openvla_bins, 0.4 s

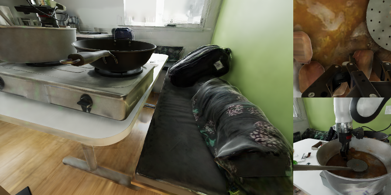R -508 -286 666, -5 88 47, -100 -6 0, 34. Camera 287, 5 -87 -50

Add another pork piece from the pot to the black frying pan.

128 112 118 128 128 127 1
